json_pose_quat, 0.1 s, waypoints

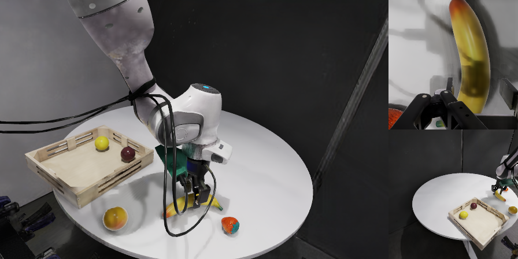R 563 -213 25, 2 -1 -100, 49 87 0, 59. Camera 107 -479 532, 75 48 -46, 58 -80 12
{"arm": {"position": [0.563, -0.213, 0.025], "rotation": [0.009, 0.255, 0.967, -0.002], "gripper": 0.059}}

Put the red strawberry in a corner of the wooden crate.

{"arm": {"position": [0.558, -0.223, 0.087], "rotation": [0.002, 0.261, 0.965, -0.001]}}
